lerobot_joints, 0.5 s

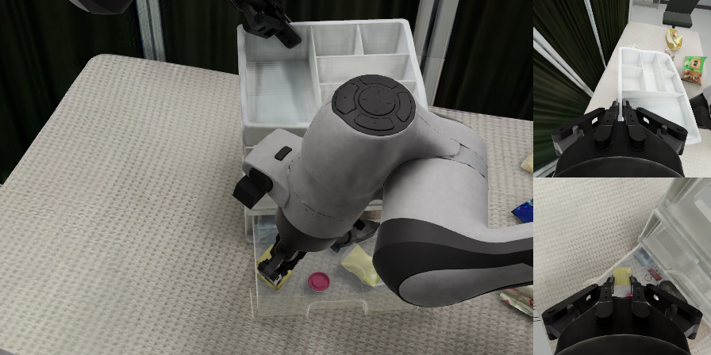R joints 136 -75 -106 -137 -99 126 -18, 376 98 43, 11 25 -96, 92 -38 1, 26. L joints -9 9 9 -122 -52 130 64, 591 147 231, 17 -58 -79, -96 -28 0, 5. Camera -130 0 769, 65 16 -74, 23 -97 0
{"right_j1.pos": 135.6, "right_j2.pos": -75.2, "right_j3.pos": -105.5, "right_j4.pos": -136.9, "right_j5.pos": -98.9, "right_j6.pos": 125.6, "right_j7.pos": -17.6, "right_grip.pos": 31, "left_j1.pos": -8.6, "left_j2.pos": 9.2, "left_j3.pos": 8.8, "left_j4.pos": -122.5, "left_j5.pos": -52.5, "left_j6.pos": 130.0, "left_j7.pos": 64.3, "left_grip.pos": 6}

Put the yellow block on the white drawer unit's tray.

{"right_j1.pos": 134.2, "right_j2.pos": -74.1, "right_j3.pos": -102.5, "right_j4.pos": -138.1, "right_j5.pos": -96.5, "right_j6.pos": 124.2, "right_j7.pos": -17.5, "right_grip.pos": 0, "left_j1.pos": -8.6, "left_j2.pos": 9.2, "left_j3.pos": 8.8, "left_j4.pos": -122.5, "left_j5.pos": -52.5, "left_j6.pos": 130.0, "left_j7.pos": 64.3, "left_grip.pos": 0}
